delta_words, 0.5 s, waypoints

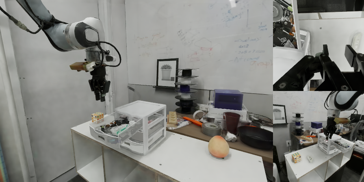R -180 145 631, -1 100 3, -78 -3 63, 36. Camera 366, -1 18 98, 100 3 0

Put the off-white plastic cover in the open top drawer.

R left 53 down 84 away 117 tipnear 2 cw 3 close 1
